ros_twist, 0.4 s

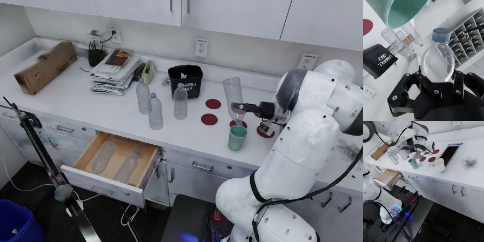R 509 121 226, -9 99 5, -79 -11 60, 70. Camera -299 130 893, 69 19 -70, 27 -96 0

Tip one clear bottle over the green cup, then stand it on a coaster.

twist: {linear: {x: -0.001, y: -0.009, z: 0.000}, angular: {x: 0.08, y: -0.13, z: -0.04}}
gripper: {position: 0.030}
